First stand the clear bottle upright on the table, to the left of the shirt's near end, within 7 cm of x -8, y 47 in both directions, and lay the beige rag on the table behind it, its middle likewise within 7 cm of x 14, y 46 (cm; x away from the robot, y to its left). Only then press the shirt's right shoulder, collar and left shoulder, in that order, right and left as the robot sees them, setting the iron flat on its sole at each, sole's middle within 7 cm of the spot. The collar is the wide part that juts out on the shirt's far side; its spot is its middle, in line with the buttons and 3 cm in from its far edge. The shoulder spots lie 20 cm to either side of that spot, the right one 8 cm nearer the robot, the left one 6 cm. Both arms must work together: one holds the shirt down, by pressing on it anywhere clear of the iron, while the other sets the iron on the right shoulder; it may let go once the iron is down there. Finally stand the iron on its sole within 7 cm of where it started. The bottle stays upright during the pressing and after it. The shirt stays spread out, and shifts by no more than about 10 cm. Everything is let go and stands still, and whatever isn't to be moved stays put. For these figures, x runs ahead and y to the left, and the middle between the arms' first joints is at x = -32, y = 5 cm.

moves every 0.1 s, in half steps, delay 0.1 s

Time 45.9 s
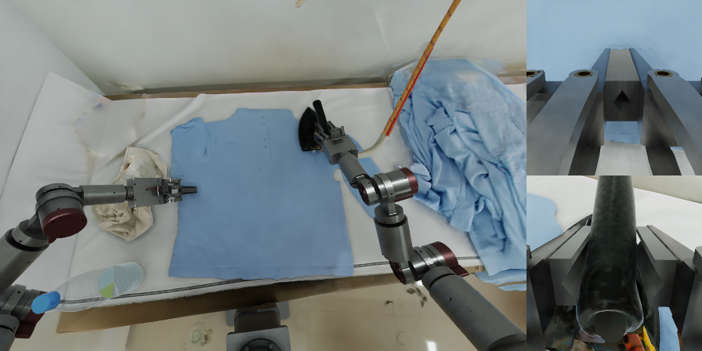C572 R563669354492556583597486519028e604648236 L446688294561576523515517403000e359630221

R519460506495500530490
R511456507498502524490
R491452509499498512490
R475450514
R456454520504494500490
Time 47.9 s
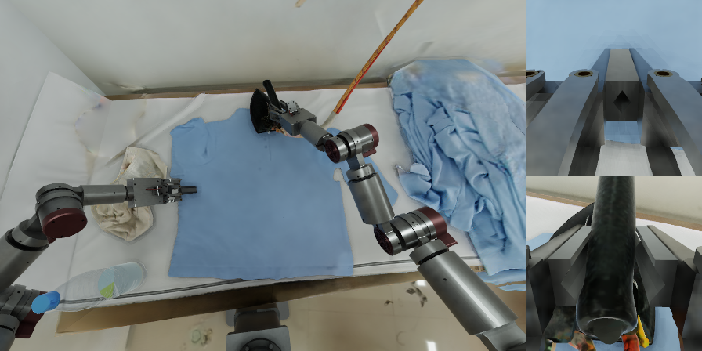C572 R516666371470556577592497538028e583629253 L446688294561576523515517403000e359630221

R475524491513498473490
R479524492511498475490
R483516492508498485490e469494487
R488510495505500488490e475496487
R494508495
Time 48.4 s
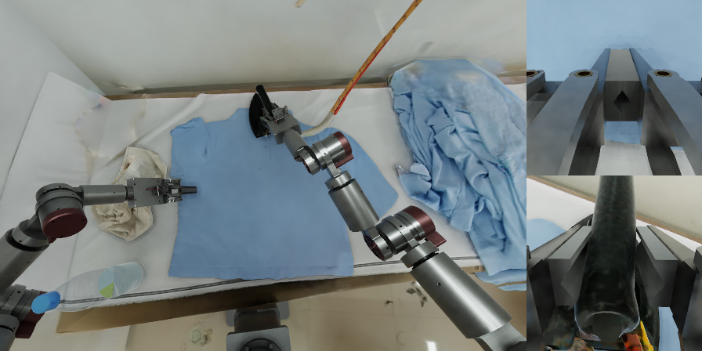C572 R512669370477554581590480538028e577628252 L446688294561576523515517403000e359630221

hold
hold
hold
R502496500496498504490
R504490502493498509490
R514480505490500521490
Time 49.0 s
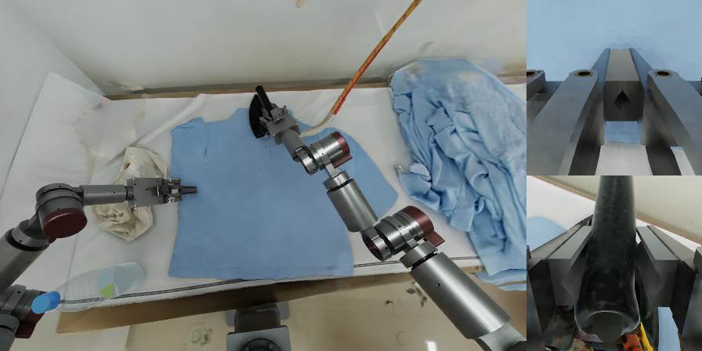C572 R512669370476555580589481540028e577627252 L446688294561576523515517403000e359630221

R519468510487502531490
R519462510489502529490
R512456505492502523490
R494454499497498512490
R479448494500496504490
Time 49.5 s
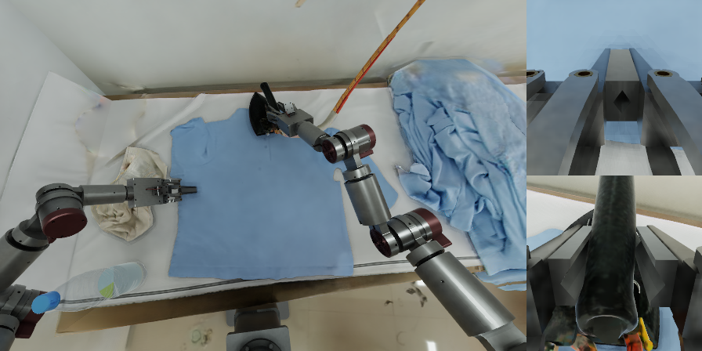C572 R515664369466559573591503541028e582628253 L446688294561576523515517403000e359630221

R461452486502494502490
R449458483504490502490
R436472475502486502490
R431480471502486502490e469490489
R417484464502484502490e465490486
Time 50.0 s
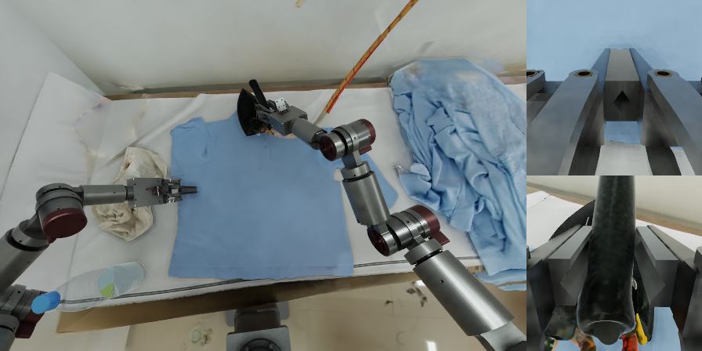C572 R503658364459559570587503549028e578625254 L446688294561576523515517403000e359630221

R408488459502484502490
R412488459502484502490
R419486464504484502490
R429494469504486502490
R436502473502488502490
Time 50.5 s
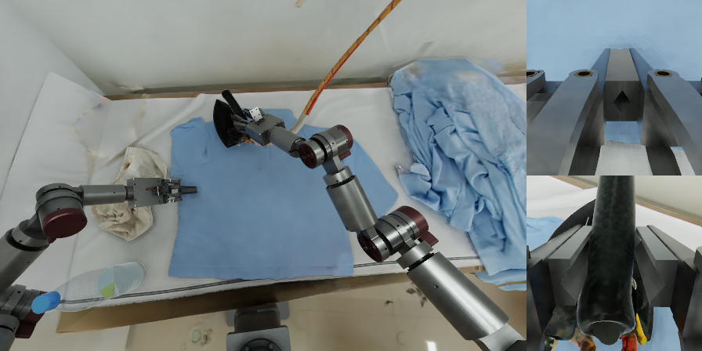C572 R483659353449558564580503560028e571623251 L446688294561576523515517403000e359630221

R450512481502490502490
R459516486502492502490
R475520491
R482524496
R483526492511500491490
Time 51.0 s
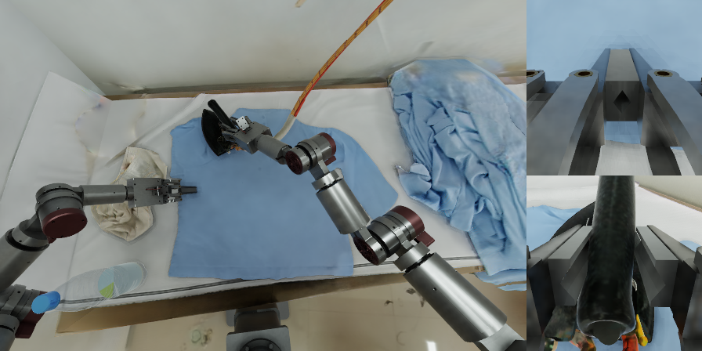C572 R474665350445557561576503565028e567621249 L446688294561576523515517403000e359630221

R481528486518500480490
R482526484520498478490
R483524486518498480490
R489516491511498487490
R493508493509498491490
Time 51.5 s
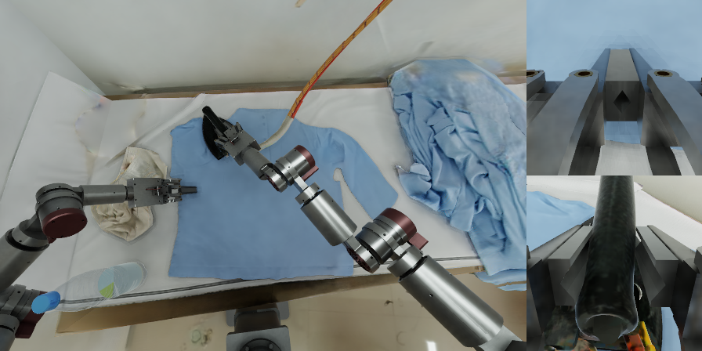C572 R469669347453554569575483564028e562620246 L446688294561576523515517403000e359630221

R496508496505500494490
R500504498
hold
R500504498
R500504500
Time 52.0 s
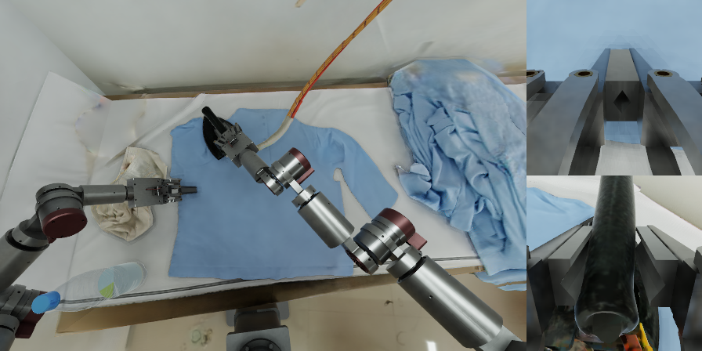C572 R469669347454554571574479564028e561619246 L446688294561576523515517403000e359630221

R502504500
R502504498
R500504498
R502504498
hold
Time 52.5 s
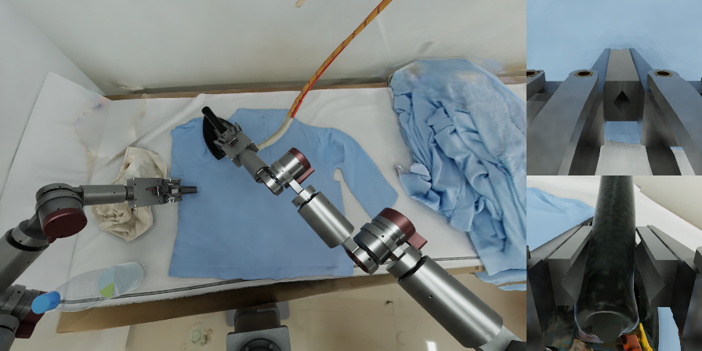C572 R469669347454554571574479564028e561619246 L446688294561576523515517403000e359630221

R500504498
R500504500
R504498502496500504490 L500482500
R508494505491502509490 L500464500
R513484509484502518490 L496454500500502502514
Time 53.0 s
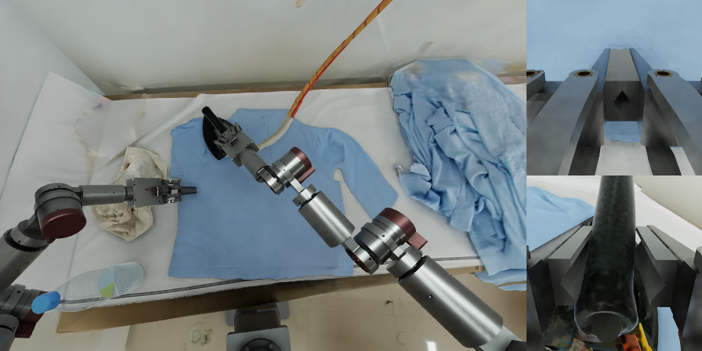C572 R469669347453555569574481565028e563620247 L445686293560577522514516402000e358629221

R519472514477502524490 L496448500500502500507
R523466514480504522490 L494444499500500500516
R521456514484502520490 L488442495500498500510
R526456505493500511490 L483440492502500500532
R532450499498500504490 L479438488502500500526
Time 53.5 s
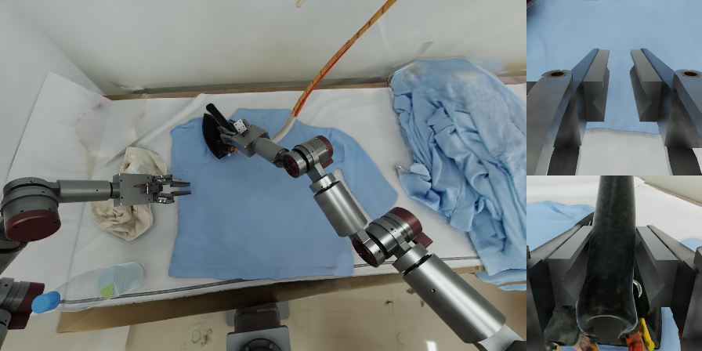C572 R476662347445558560575504566028e569624249 L443670291560577521514516402032e355623224

R543454492500496502490 L479436488502500500540
R553462489 L479436488502500500528
R568476485500496502490 L483446490500500500532
R578486480500494500490 L485458492500500500518
R593488475498494500490 L492476497500500500511
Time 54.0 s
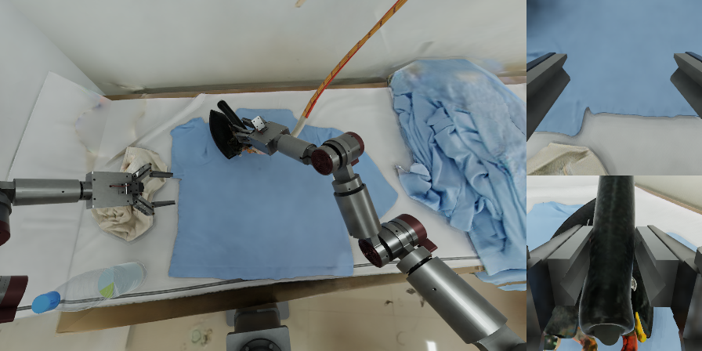C572 R490656343442559557572505569029e578631248 L439658288560577521514516402080e351619225

R602490470498494500490 L498492500
R614490463498492498490
R621490458498490498490
R625488454496490496490e596524504
R627488455496492496490e600516506
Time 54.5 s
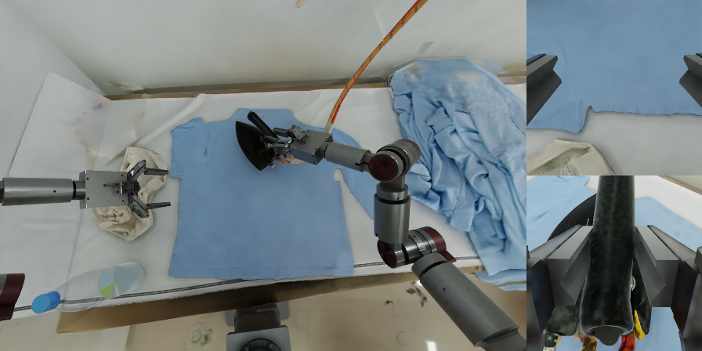C572 R519654331439562549566506575029e597640246 L438656288560577521514516402081e351618225

R626486448499490494490
R624488446499490494490
R620490442501490494490
R619490440501490494490
R617492433501490494490
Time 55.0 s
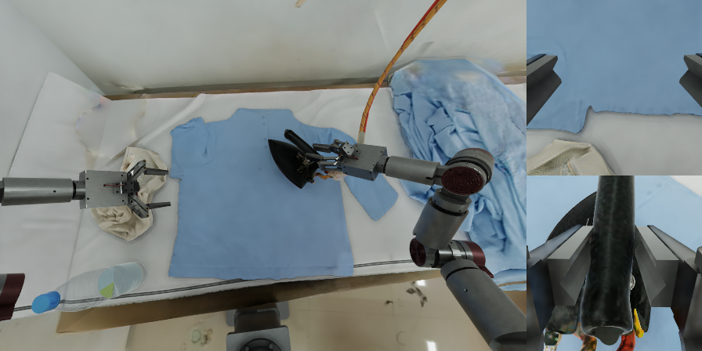C572 R550651315438567541559504581029e620642242 L438656288560577521514516402081e351618225

R618492429503490494490
R614496427502490496490
R614498423502490496490
R613500417504490496490e599490415
R611500415504490496490e592488403
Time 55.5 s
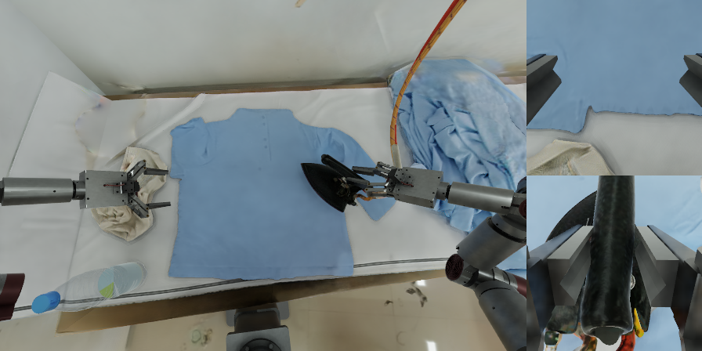C572 R579649296436568537550500587029e642641228 L438656288560577521514516402081e351618225

R612502409504490496490
R610502407504490498490
R602506404502490498490
R600504404504490498490
R588504408504490498490
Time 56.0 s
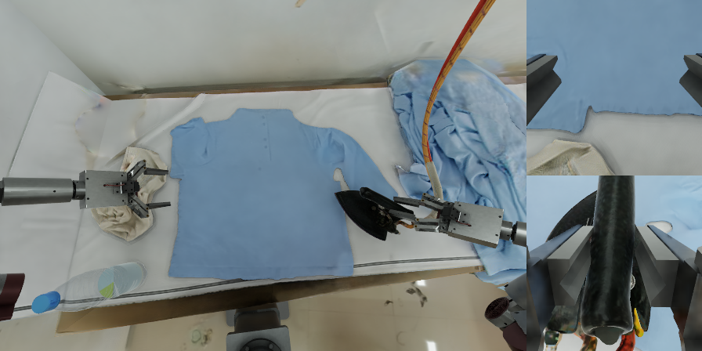C572 R609650269434568533538492592029e657637202 L438656288560577521514516402081e351618225

R581502412504492498490e524472404
R570504423504494498490e522466406
R566504428502496498490
R552510439502496500490
R543516448502496500490e503472432
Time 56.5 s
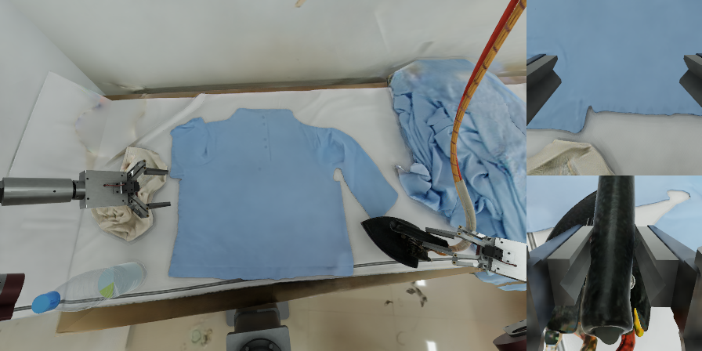C572 R625651252433568531531487594029e660632184 L438656288560577521514516402081e351618225

R534526459502498500490e501470430
R528534465
R521540476501500506490
R516542485503500510490e487494469
R509540491505502513490e487494469
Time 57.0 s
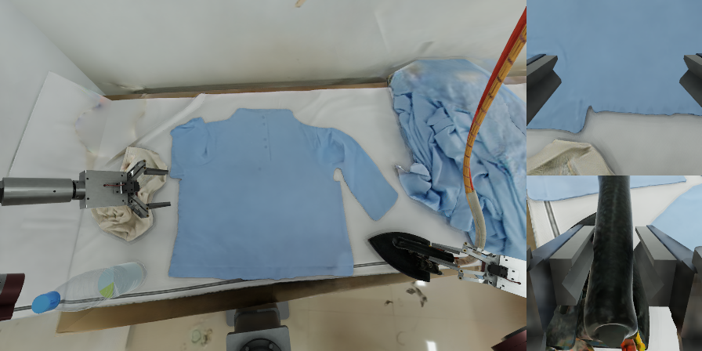C572 R631660245430564532529484595027e657629173 L438656288560577521514516402081e351618225

R507540491507502511490
R507532495509502511490
R505524494507502511490
R502516496503502508490
R502512498e501492488
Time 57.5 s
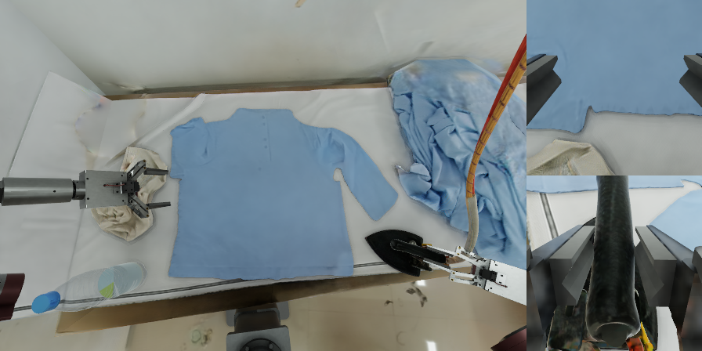C572 R633666243425555537530479593027e654630169 L438656288560577521514516402081e351618225

R502508498e503490488
R502504498
R500504498
R500504498
R502504498
R502504498
R502504498
hold
R500504498500500500532
R500504498500500500532
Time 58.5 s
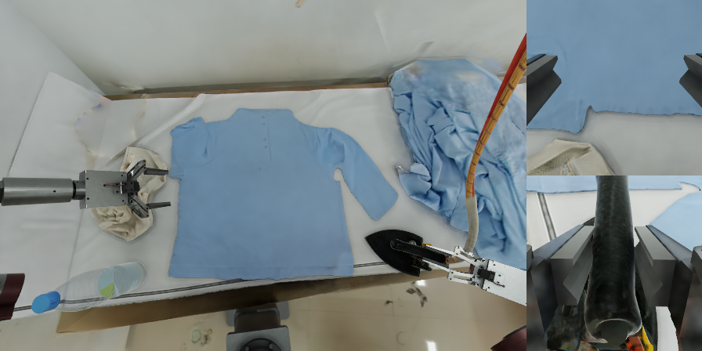C572 R633667243425555537530478593030e654629168 L438656288560577521514516402081e351618225

R500502500498502500527
R500500502500502500508
hold
hold
hold
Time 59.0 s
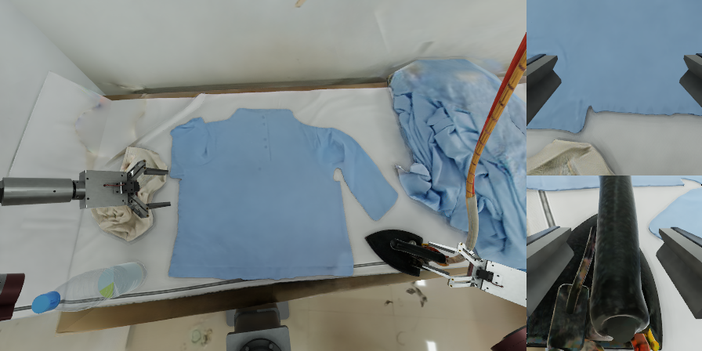C572 R633668243425555537531479593057e654629168 L438656288560577521514516402081e351618225

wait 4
R500482496
R499464492
R501450488500498500506
R505446486500498500506
R514436483500500498517e526458479
R518430480500500498514e529448475
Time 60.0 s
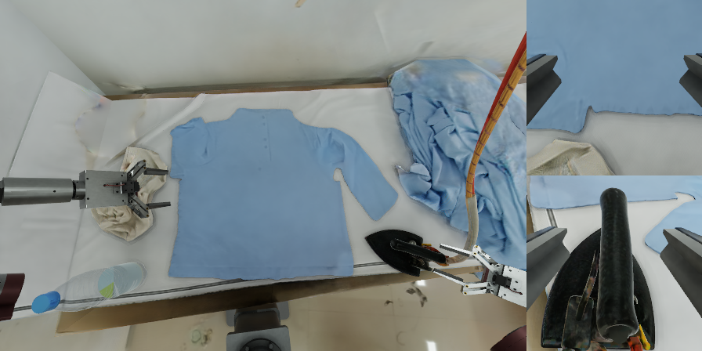C572 R634655240425555537531480593066e657625166 L438656288560577521514516402081e351618225

R516444480500500500516
R512460485500500500508
R505480492498500500505
R502494498e507484493
Re505488494
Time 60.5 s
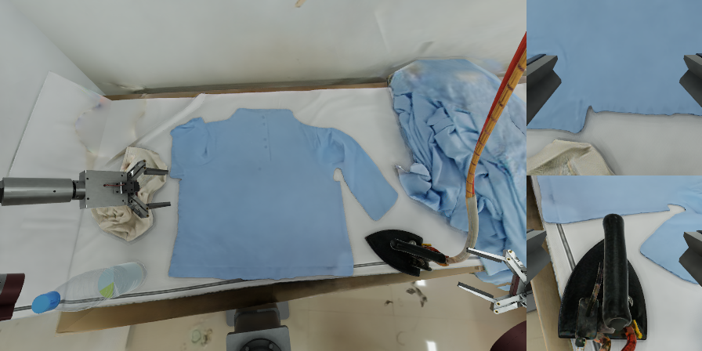C572 R636646237425555537532480593081e660618163 L438656288560577521514516402081e351618225

hold
hold
hold
hold
hold
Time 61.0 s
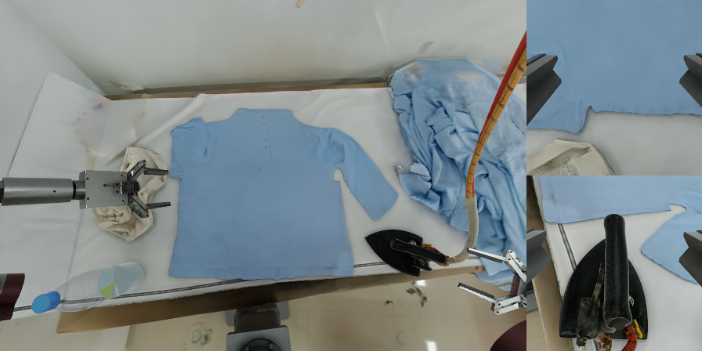C572 R636646237425555537531480593081e661617162 L438656288560577521514516402081e351618225

hold
hold
hold
hold
hold
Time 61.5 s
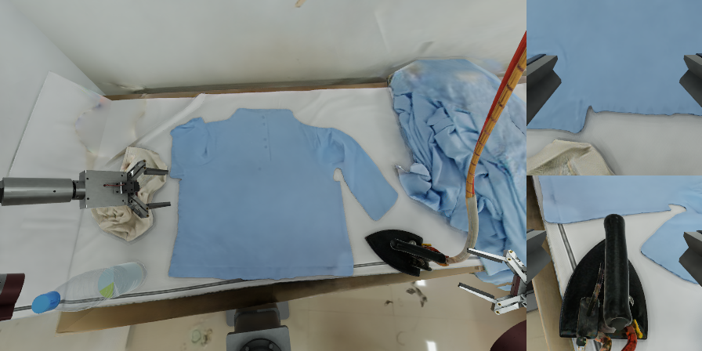C572 R636646237425555537531480593081e661617162 L438656288560577521514516402081e351618225

hold
hold
hold
hold
hold
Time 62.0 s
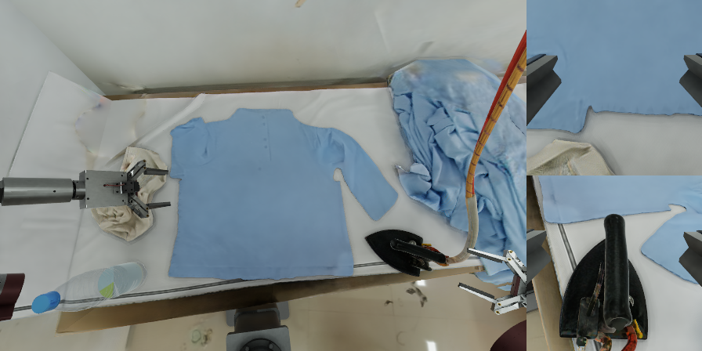C572 R636646237425555537531480593081e661617162 L438656288560577521514516402081e351618225

done
